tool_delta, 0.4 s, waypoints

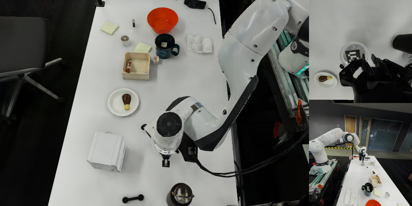R 46 928 240, 2 100 2, -6 2 -100, 31. Camera 1012, 0 89 45, 100 0 0

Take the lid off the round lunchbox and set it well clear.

R497503502498498500499
